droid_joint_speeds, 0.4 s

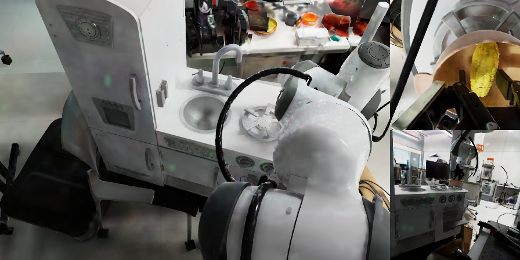R joints -8 44 -24 -82 23 139 -14, 715 -353 329, 27 -12 -96, 42 91 0, 44. Camera 156 39 1047, 60 -1 -80, -2 -100 0

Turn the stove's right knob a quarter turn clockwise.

[0.29, -0.70, -0.11, -0.94, -0.13, 0.44, -0.05, 0.66]
